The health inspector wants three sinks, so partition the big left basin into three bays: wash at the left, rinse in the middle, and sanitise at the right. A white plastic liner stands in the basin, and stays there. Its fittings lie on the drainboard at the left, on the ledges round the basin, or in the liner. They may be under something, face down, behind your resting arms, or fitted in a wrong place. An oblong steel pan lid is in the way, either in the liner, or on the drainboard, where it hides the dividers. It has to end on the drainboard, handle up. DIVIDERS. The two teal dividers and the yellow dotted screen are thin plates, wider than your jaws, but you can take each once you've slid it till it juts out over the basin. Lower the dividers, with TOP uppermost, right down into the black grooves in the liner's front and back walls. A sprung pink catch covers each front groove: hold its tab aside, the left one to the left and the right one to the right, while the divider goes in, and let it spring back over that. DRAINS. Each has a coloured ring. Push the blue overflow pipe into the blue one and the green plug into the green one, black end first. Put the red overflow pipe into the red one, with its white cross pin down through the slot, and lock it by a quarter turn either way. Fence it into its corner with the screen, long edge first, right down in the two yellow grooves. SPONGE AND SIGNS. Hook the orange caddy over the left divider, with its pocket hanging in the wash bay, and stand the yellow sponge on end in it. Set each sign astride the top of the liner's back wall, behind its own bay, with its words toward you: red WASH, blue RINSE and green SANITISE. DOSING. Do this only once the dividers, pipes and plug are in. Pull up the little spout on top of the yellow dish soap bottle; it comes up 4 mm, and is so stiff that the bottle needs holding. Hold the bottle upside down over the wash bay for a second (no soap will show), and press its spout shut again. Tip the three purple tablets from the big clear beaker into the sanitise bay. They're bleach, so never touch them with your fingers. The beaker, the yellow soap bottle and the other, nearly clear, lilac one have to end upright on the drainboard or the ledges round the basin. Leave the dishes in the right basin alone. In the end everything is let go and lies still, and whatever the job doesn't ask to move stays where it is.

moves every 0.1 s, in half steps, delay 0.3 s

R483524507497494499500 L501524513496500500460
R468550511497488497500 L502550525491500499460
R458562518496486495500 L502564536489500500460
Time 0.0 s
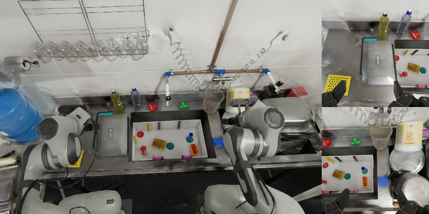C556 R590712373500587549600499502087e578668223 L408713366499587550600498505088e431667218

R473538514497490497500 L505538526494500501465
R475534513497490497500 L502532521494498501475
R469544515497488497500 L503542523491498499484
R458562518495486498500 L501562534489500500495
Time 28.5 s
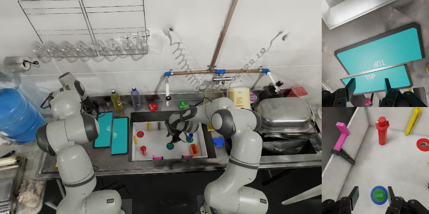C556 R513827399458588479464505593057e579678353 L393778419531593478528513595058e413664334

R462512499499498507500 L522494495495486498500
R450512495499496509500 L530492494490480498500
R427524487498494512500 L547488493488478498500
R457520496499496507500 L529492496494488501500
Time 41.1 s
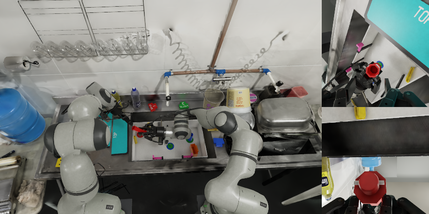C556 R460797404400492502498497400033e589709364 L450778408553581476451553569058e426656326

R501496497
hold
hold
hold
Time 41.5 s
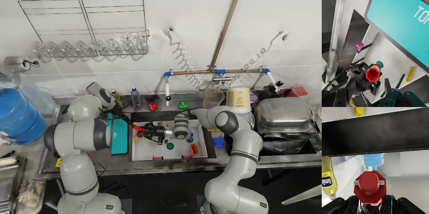C556 R460795405400491505496492400033e590708363 L450778408553581476451553569058e426656326

L509516496
L518530492501502497500
L523534492
L513518499
L508510499
L509512496
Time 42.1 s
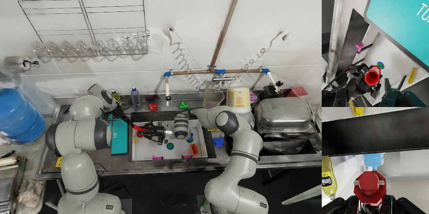C556 R460795405400491505496492400033e590708363 L452782407554580475452554569058e426657327

L511518495
L510516498
L508512499
L509510496
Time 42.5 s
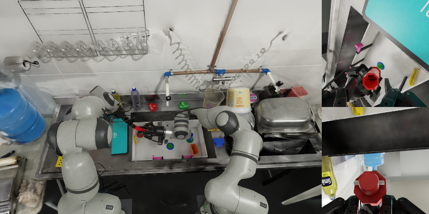C556 R460795405400491505496492400033e590708363 L454785406554580475452554569058e427658328

L509512496
L508510499
L503506501
hold
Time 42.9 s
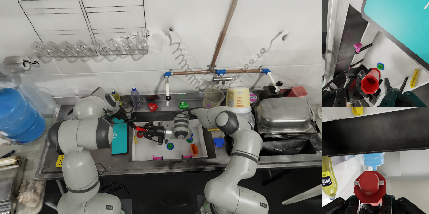C556 R460795405400491505496492400033e590708363 L456787405554580475452554569058e427658329

hold
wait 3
L499500498500502500460
L500498500500502500460
L500498500500500500460
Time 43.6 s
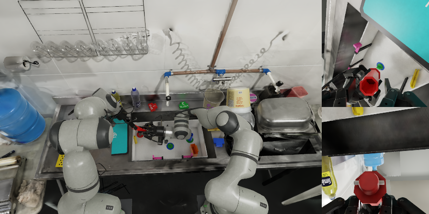C556 R460795405400491505496492400033e590708363 L456788405554580476452554569058e428659329

L500500500500500500460
L499500498500500500464
L499500498500500500467
L499500498500500500467
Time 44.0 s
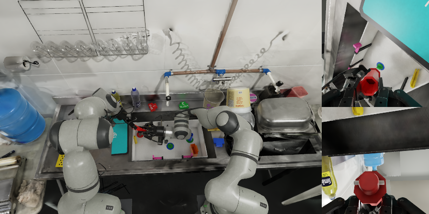C556 R460795405400491505496492400033e590708363 L456788405554580476452553570034e428659329

L502500499500500500467
R500500500500500500520
R501500502500500500520
R500500500500500500520
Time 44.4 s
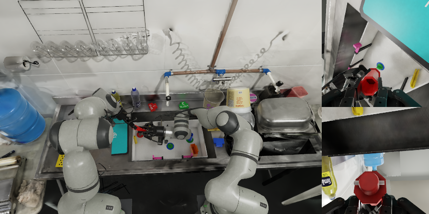C556 R460795405400491505496492400033e590708363 L456788405554580476452553570033e428659329

R500500500500500500513
R501500497500498500505
hold
hold
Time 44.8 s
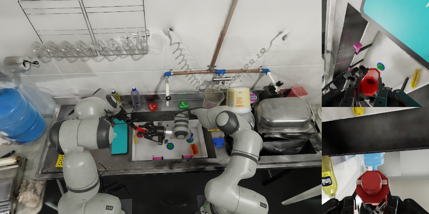C556 R460795405400491505496492400053e591708363 L457788405554580475452553570033e428659329

hold
hold
hold
R530502500 L499522513501500513490
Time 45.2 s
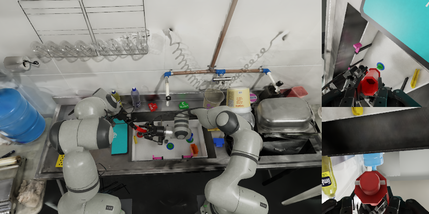C556 R460795405400491504497492400053e592708363 L457788405554580476452553570033e429659330

R558506499 L500542526502498525490
R568504497 L505548528502500525490
R561484491501504497500 L504544524501500523490
R553470486505506491500 L490542528502498525490
R551462487506508489500 L496542528502498525490
R552476480512502482500 L504550529503498527490
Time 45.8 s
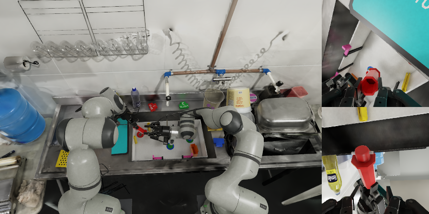C556 R471795405400491505496492400053e596704361 L457796410542588477444545570033e432662332

R549494468520498476500 L498558536503498533490
R530496474514496481500 L496540528501498523490
R530498474512494482500 L502538525501500523490
R538510473518492477500 L491544530502498530490
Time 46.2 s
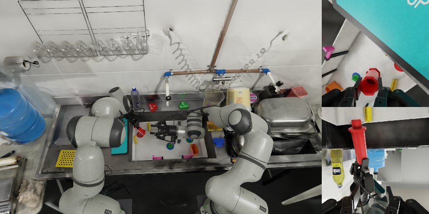C556 R482790402400502507493501400053e601691356 L457806416524595480435532570033e438667336

R535508474514494481500 L498540527502498525490
R533502475513494484500 L507544527501500523490
R536514472517492478500 L490544533504498529490
R530510479512494482500 L493536529502498525490
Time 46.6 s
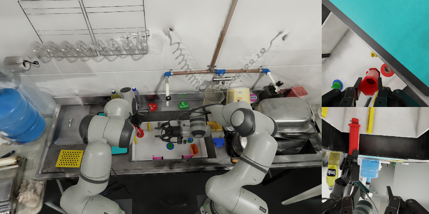C556 R490791397401517503499513401053e600680350 L457816421506598481430518569033e447675341

R524504481513492484500 L507548517501500517490
R526518480516488480500 L494550516502500514490
R527518482514490481500 L489550515501500513490
R524516485516488482500 L501530508
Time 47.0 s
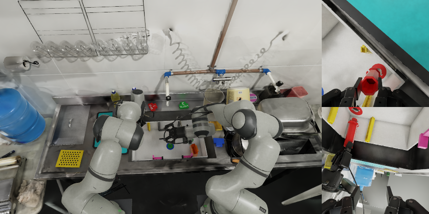C556 R497792393405530501507524403053e597670344 L458826427490598483427504568033e455687345

R527528486518482477500 L502504504
R530536489520478474500 L494494502
R524532494520478474500
R518538501518476475500
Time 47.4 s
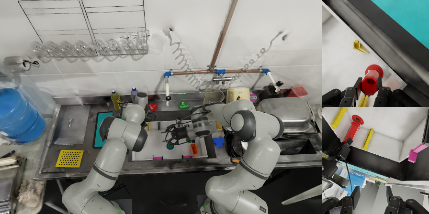C556 R502796390410543497519533408053e594666341 L457833429485597484427500568033e458693347

R515542505517474478500
R514544512517474478500
R512548512517474478500
R509548511515472479500
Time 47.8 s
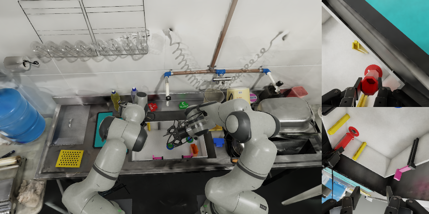C556 R507803389420560489541540418053e588665341 L457833429485597484427500568033e458693347

R508546514515474479500
R511546517517474478500
R512548512516474476500 Le511504495
R510548513514472477500 Le511504495
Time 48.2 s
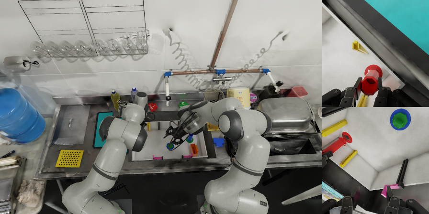C556 R509812392434573483563542434053e582667344 L457833429484597483427500568033e458693347

R511548515515472479500
R511546517517474478500
R513546514517474478500
R510546513516474476500
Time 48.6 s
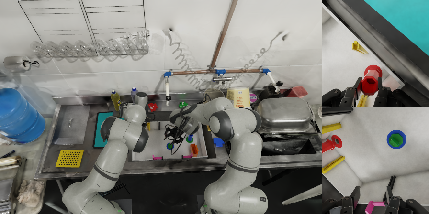C556 R511821394451585481581537454053e574671347 L457833429484597483427500568033e459693346

R511548515517474478500
R511548517517474478500
R513546514517474478500
R507526510509486485500
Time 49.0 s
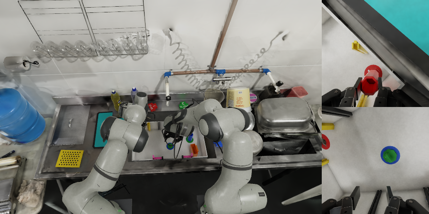C556 R514832398471595485595525479053e563675349 L457833429484597483427500568033e459693346

R505524507508488488500
R511526511510482487500
R509532511512484486500
R500522504508492492500
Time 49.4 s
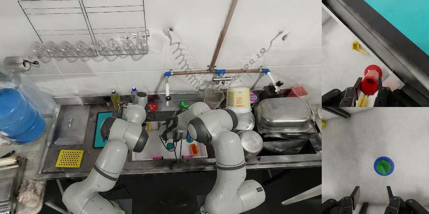C556 R515838400484598490599516493053e554679349 L456833429484597483427500568033e459693346

R502512506504492494500
R509512507503490492500
R504518505505490491500
R501520502506492493500
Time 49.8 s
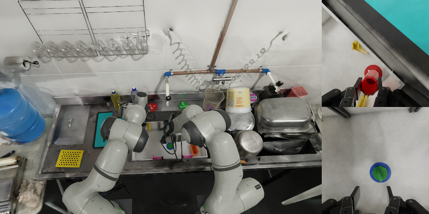C556 R516842401492600495600509503053e548681348 L456833429484597483427500568033e459693346

R504518505506492493500
R507516506506492493500
R502510504504496494500
R497506499
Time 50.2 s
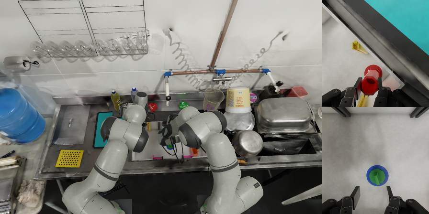C556 R517845402497600498599503511053e544683347 L457833429484597483427500568033e459693346

hold
R503504501
R502504499
hold
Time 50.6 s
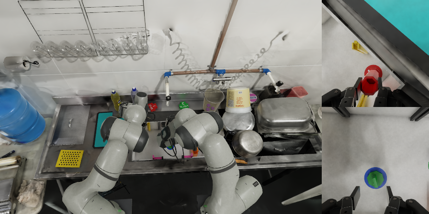C556 R517846403500600500599500513053e541685347 L457833429484597483427500568033e459693346

hold
hold
hold
hold
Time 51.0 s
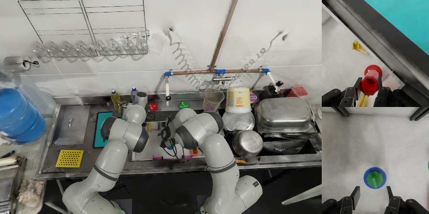C556 R518846403500600500599500513053e541685347 L457833429484597483427500568033e459694346

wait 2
L503506501
L503512501
L503516503
L502514504
L502510504
L503510501
L503512503
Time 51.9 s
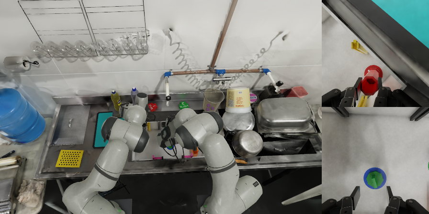C556 R518846403500600500599500513053e541685347 L457835429484597483427500568033e460695347

L502514504
L501512502
L501506502
hold
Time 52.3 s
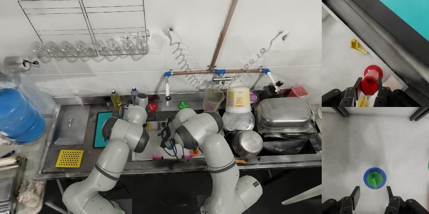C556 R518846403500600500599500513053e541685347 L457837429484597483427500568033e460696347

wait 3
L500506500
L500512500
L500516500
L499516503
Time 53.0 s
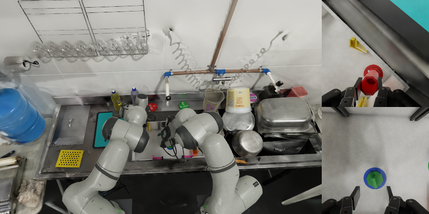C556 R518846403500600500599500513053e541685347 L457838429484597483427500568033e460697347

L501508502
hold
hold
hold
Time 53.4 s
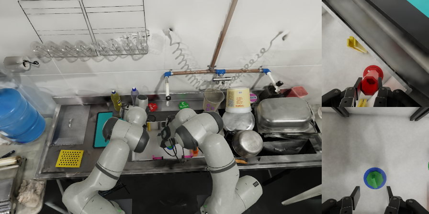C556 R518846403500600500599500513053e541685347 L457841429484597483427500568033e460699348

L500508500
L500514500
L501512502
L498510501
L498508501
L498508501
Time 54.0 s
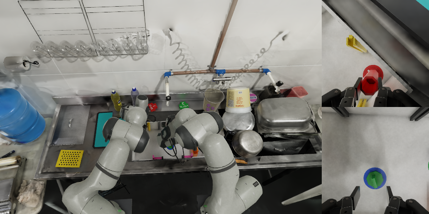C556 R518846403500600500599500513053e541685347 L457841429484597483427500568033e460699348

L500510500
L500510500
L500508500
L500508500
L498508501
L500508500
L500508500
L500508500
L500508500
L498506501500516500490
L498502501500532500490
L499502498500536500490
L499502498502536499490
L497502499502538499490
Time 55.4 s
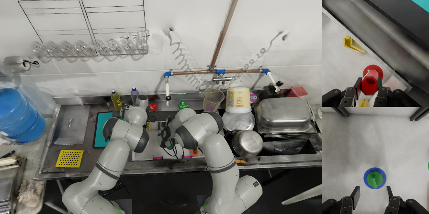C556 R518846403500600500599500513053e541685347 L457841429482597485436500577033e460699348

L497502499502538499490
L499502498500538500490
L498502501500538500490
L498502501500536500490
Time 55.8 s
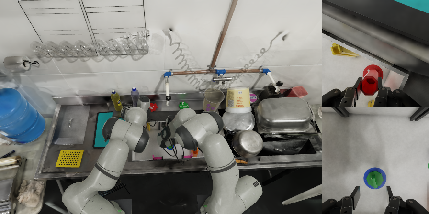C556 R518846403500600500599500513053e541685347 L457841429480597490456500590033e460697347

L497502499502536499490
L497502499502538499490
L497502499502538499490
L498502501500536500490
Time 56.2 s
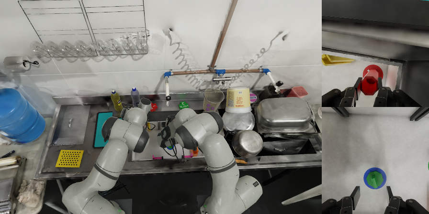C556 R518846403500600500599500513053e541685347 L457841430477597496487501599033e460695347

L498502501500536500490
L498502501502538499490
L498502501502538499490
L498502501502538499490
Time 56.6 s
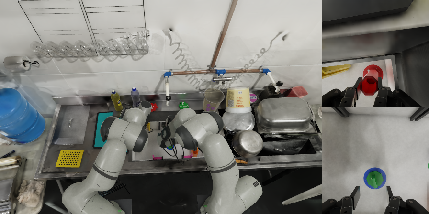C556 R518846403500600500599500513053e541685347 L457841430477597502512501599033e459693346

L498502501500538500490
L498502501502536499490
L498502501501536497490
L500502500501538497490
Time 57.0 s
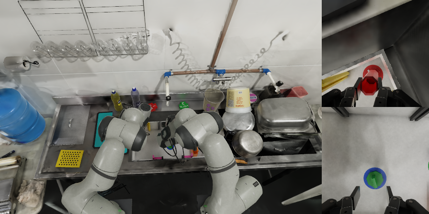C556 R518846403500600500599500513053e541685347 L457841430479597509543501590033e456691347

L500502500500538500490
L500502500500520500490
hold
hold
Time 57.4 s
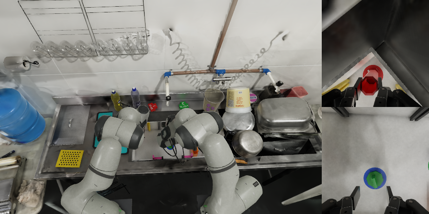C556 R518846403500600500599500513053e541685347 L457841430483597514564500577033e454690347

hold
hold
L500502500500500500514
L500502500500500500511
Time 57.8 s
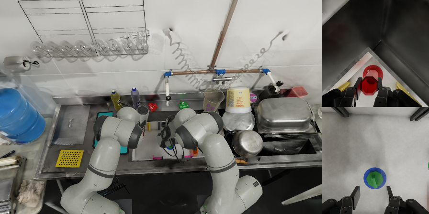C556 R518846403500600500599500513053e541685347 L457841430483597515568500574033e453690347

L500502500500500500511
L500500500500500500506
L501496502
hold
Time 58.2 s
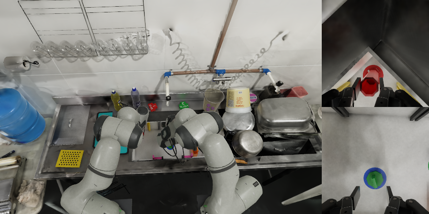C556 R518846403500600500599500513053e541685347 L457842430483597515568500574041e453690348

hold
hold
hold
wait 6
R500510500500484500482
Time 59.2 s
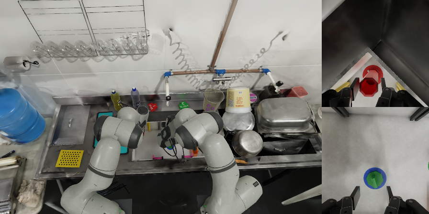C556 R518846403500600500599500513053e541685347 L457841430483597515568500574044e453690348

R500520500500470500482
R501532502501470502486
R502534504501472502495
R499522503500484500500
R497516503
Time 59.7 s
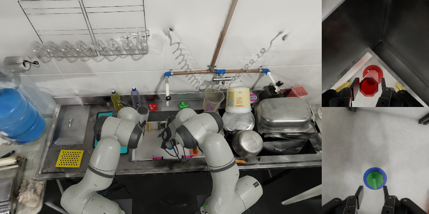C556 R518850402500600500595500530035e542687349 L457841430483597515568500574044e453690348

R496514502
R500520500500498500500
R501518502
R500514504
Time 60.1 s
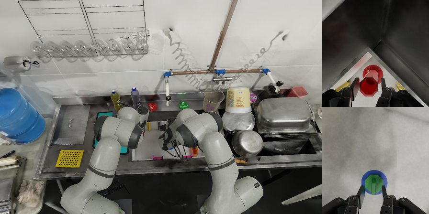C556 R518854402500600500593500537035e543691351 L457841430483597515568500574044e453690348

R499514503
R499516503
R499512503
R499504503
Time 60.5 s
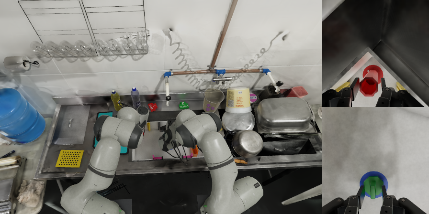C556 R518857402500600500593500537035e542694352 L457841430483597515568500574044e453690348

hold
hold
hold
R501498502500500500464
